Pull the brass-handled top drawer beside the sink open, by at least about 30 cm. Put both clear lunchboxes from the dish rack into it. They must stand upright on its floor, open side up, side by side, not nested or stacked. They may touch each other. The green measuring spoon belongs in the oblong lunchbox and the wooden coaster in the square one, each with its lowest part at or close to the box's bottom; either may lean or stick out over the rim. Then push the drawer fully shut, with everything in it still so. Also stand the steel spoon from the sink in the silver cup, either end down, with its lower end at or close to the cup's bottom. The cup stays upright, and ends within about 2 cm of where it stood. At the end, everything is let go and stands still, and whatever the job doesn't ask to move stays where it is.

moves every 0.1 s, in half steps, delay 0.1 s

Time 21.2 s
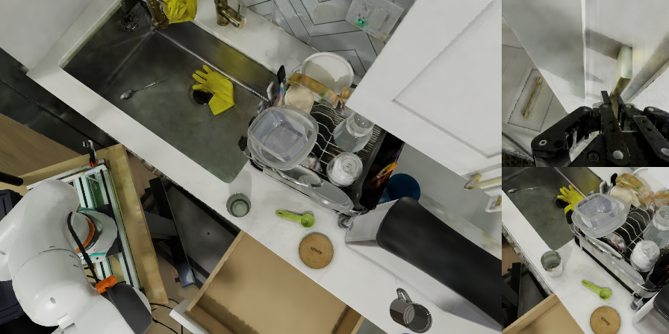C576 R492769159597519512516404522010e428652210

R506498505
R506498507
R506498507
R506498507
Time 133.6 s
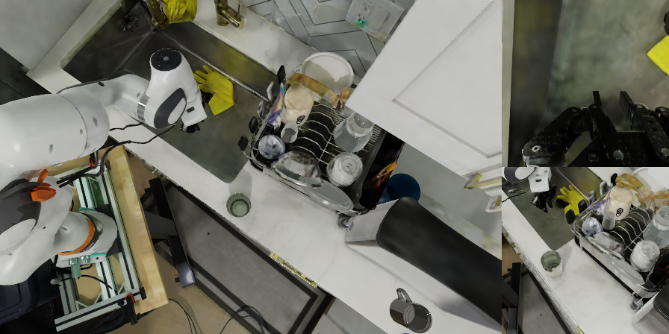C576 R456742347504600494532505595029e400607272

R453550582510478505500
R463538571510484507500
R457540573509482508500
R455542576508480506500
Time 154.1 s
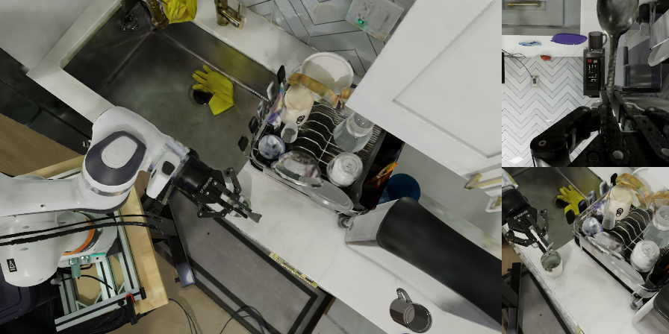C576 R498672267579531447555503584011e347605258

R537492518506496500490
R535490519506496500490
R535490519506496500490
R532492516504496501490
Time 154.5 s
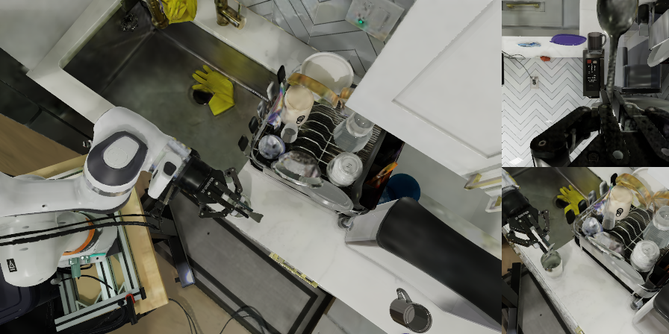C576 R500671268580532448554501584011e349604258

R524498512
R512500507
R504500505
R497498503
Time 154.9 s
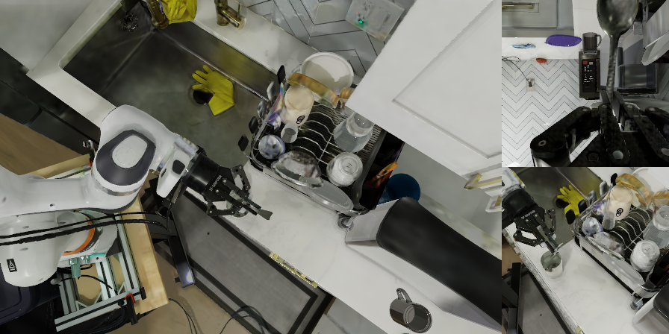C576 R504671269580533449553501585011e352603259

R492496502
R492496500
R492496500
R493496498
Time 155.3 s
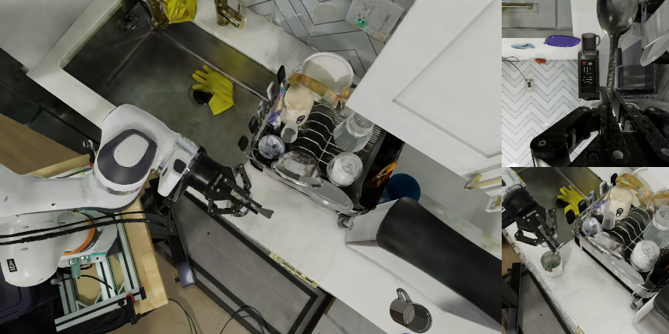C576 R504671269580533450553501585011e353603259

R493496496
R493496496
R493496496
R493496496
R493498498
R493500498
R493500498
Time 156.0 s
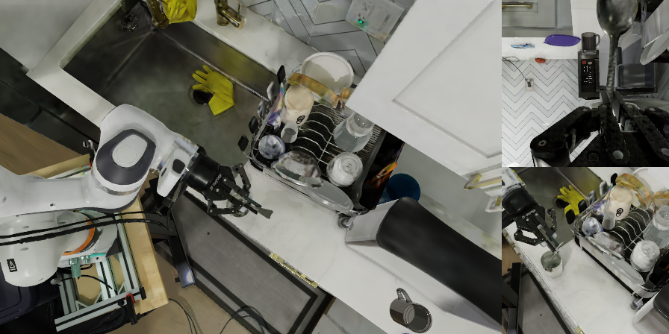C576 R503671269580533450553500585011e352603259

R496500499
hold
hold
hold
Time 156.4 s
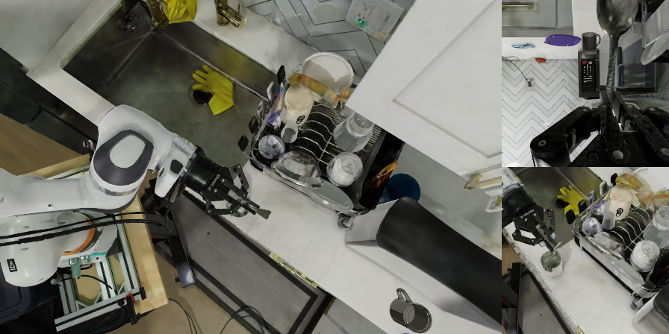C576 R503671269580532450553500585011e351603258

hold
R501518504
R500536506
R498552509
R501564510
R502572514
R504576515
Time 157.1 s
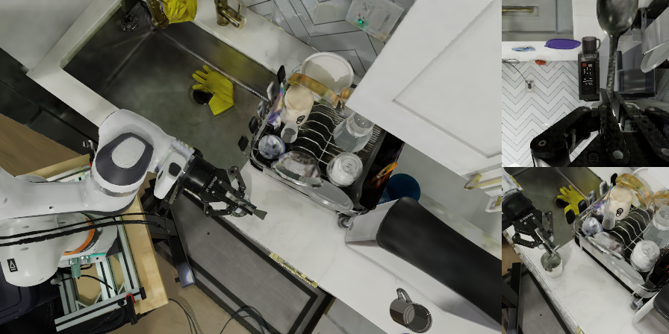C576 R501677269581532450552500585011e353603259

R504580515
R504578515
R506560513
R506554513
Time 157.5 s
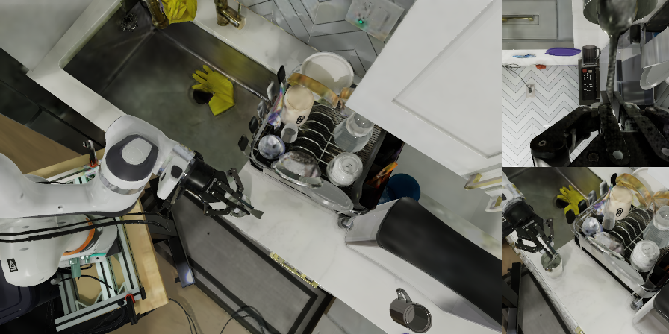C576 R499687270580532450553500585011e357602260

R507546510
R505544509
R505540509
R505536509
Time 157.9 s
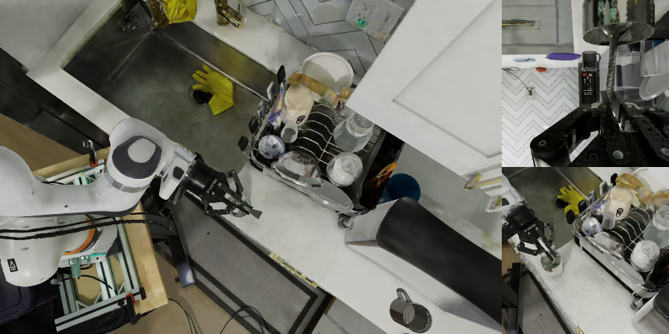C576 R499692271580532450553500585011e360602261

R507534508
R506534507
R506534507
R504536507
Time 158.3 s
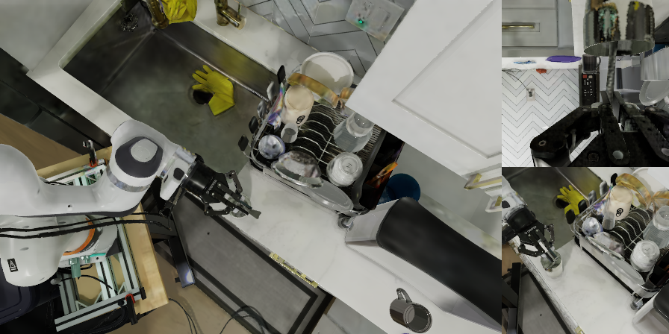C576 R498695271580532450553500585011e362601262

R504530507
R506524507
R508520506
R508516506
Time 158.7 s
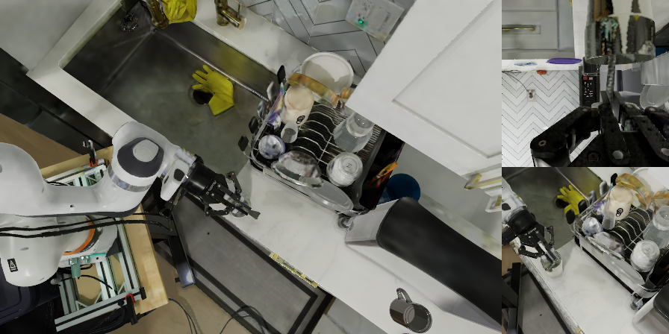C576 R498696271580532450553500585011e364601262

R508516506
R508516506
R508514506
R507510504
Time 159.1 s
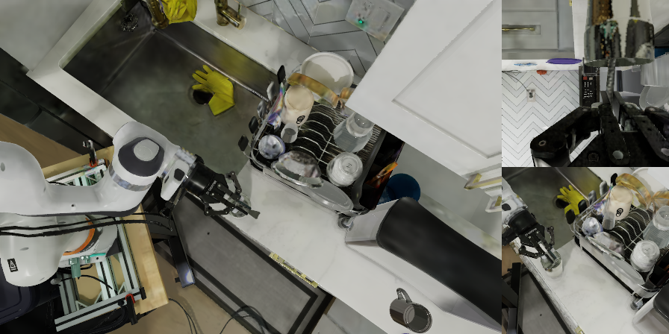C576 R498698271580532450553500585011e365601263

R509504504
R509498502
R506498498
R503498497
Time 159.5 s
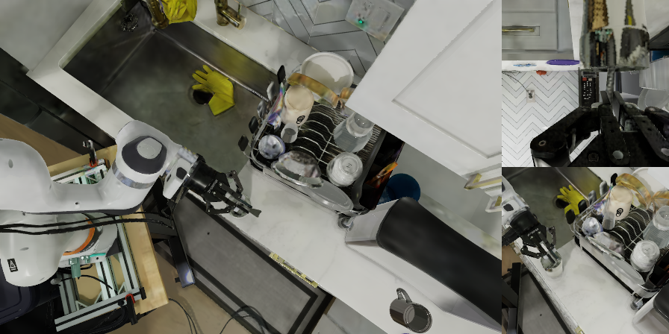C576 R499699272580532450553501585011e366601263

hold
hold
hold
hold
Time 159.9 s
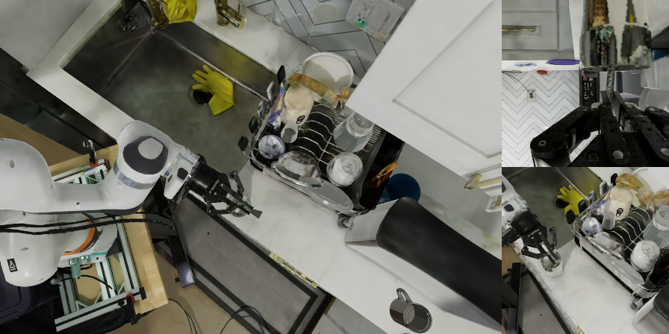C576 R499698271580532449553501585011e367601263

R498500501500500500522
R498500501500500500522
R498500501502500499522
R498500501502500499512
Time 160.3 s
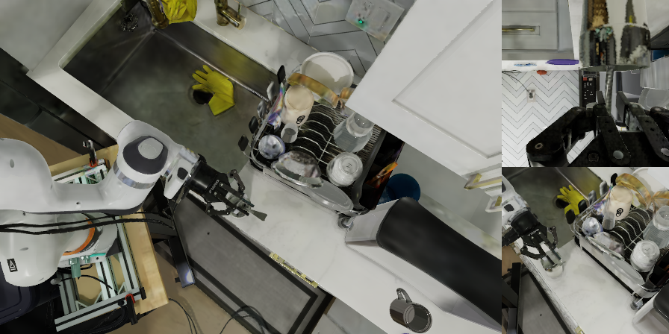C576 R499698272580532450553501585033e367601263

hold
hold
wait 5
R473496514500500500510
R450494527500500500510
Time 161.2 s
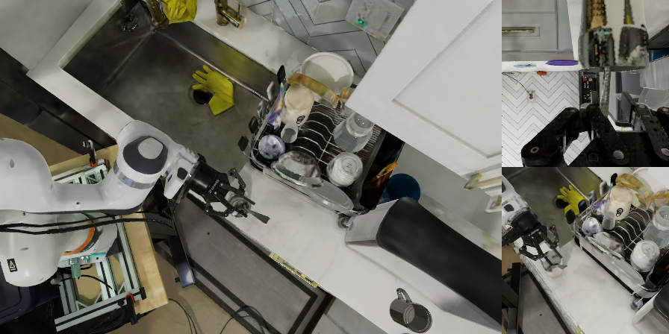C576 R499699272580532450553500585034e366601264

R433492536500500500509
R435488527
R437482519498502499536
R441482511496504499536
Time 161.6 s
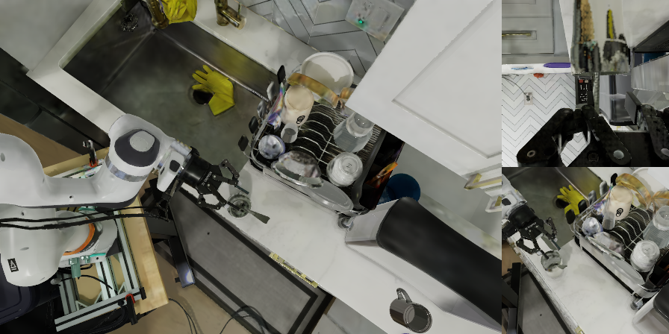C576 R494699278581533452551498586044e362602263

R444484508496504501535
R448484507494504502522
R454486505494504502510
R457486502494504502500
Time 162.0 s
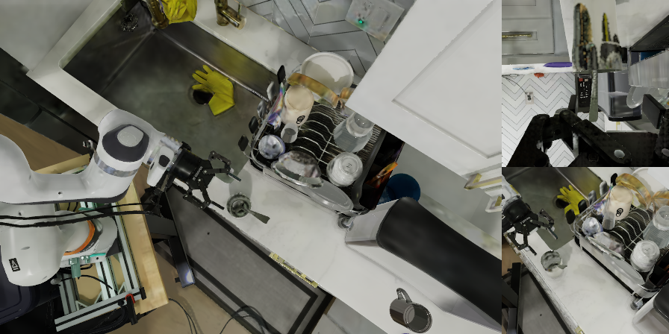C576 R489698281582533452551497586079e358602262

R461488501495504504500
R463488500495504504500
R463488500493504504500
R464488498493504504500
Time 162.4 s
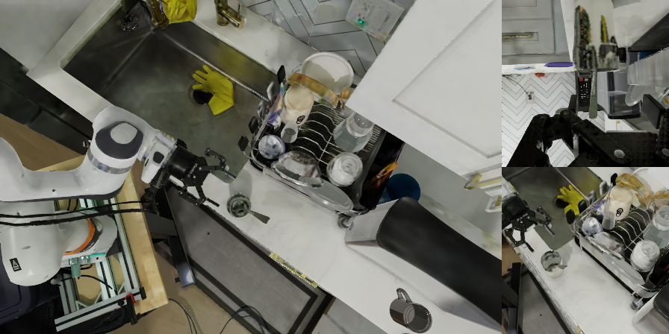C576 R486697283582533452551497586079e355603262

R469490494495504504500
R475490493494504502500
R476492490494504502500
R479492492495504504500
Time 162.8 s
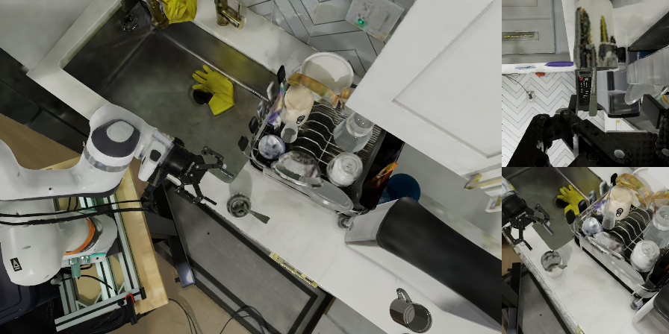C576 R485697283582532452551498586079e354603261

R479494492495504504500
R481492493
R486494496
R493496496
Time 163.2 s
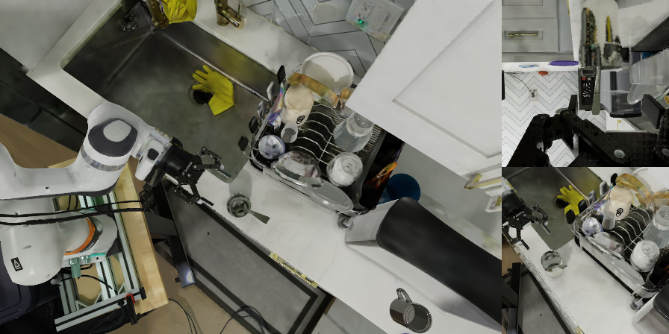C576 R482696282580532450553500585079e352603260

hold
hold
R502502499
R504504501
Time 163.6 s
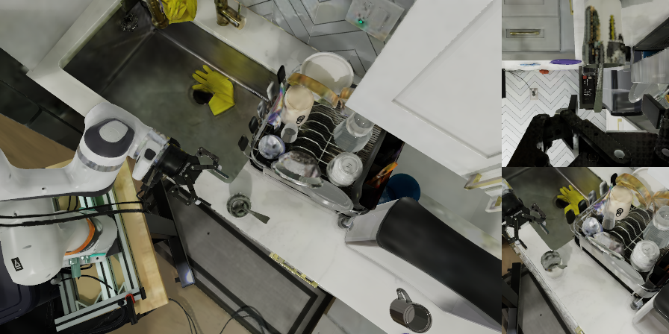C576 R482696282580532450553500585079e351604259

R504504501
R504504501
R504504501
R504504501
R504504501
R504504501
R504504501
R504504501
R504504501
R504504501
R502502501
R503502503
R503500503
R503500503
hold
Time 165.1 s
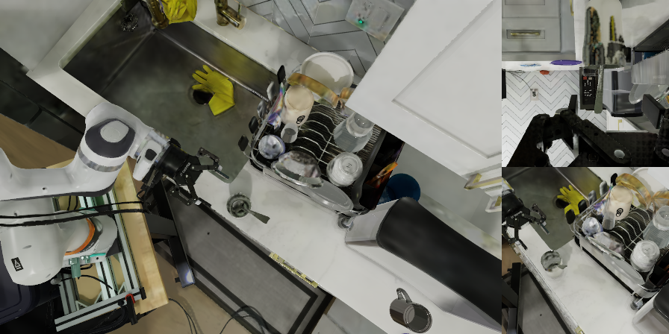C576 R482696282580532450553500585079e352603260

hold
hold
hold
hold
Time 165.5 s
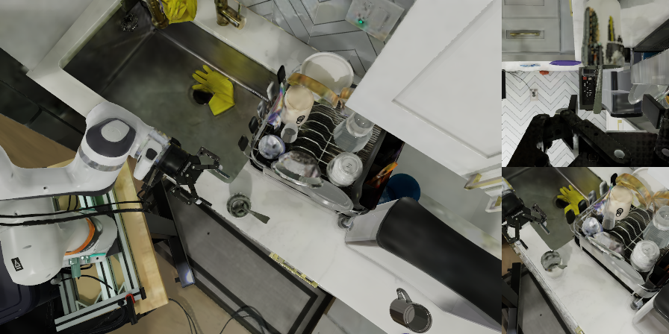C576 R482696282580533450553500585079e352603260

hold
hold
hold
hold
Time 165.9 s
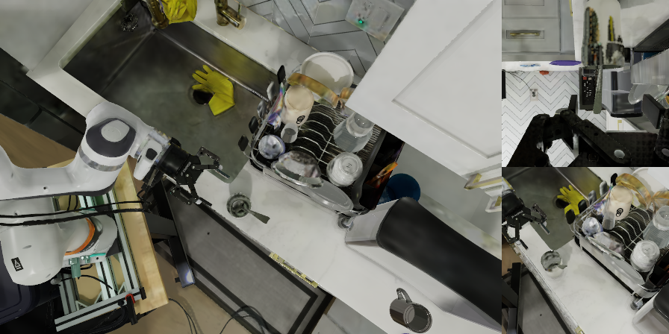C576 R482696282580533450553500585079e352603260

hold
hold
hold
hold
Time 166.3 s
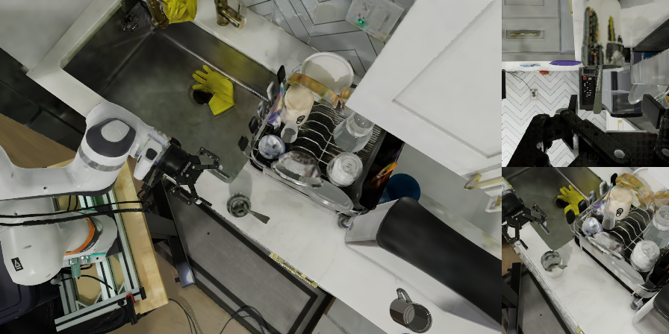C576 R482696282580533450553500585079e352603260

hold
hold
hold
hold
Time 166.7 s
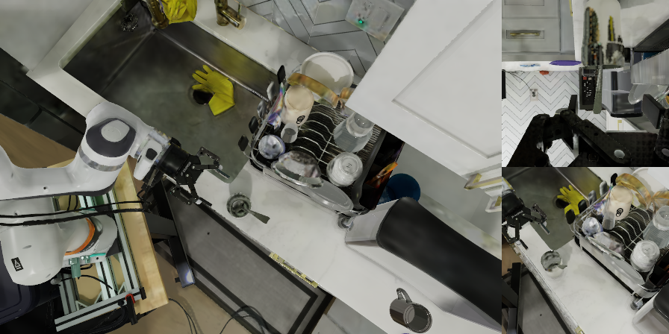C576 R482696282580533450553500585079e352603260

done
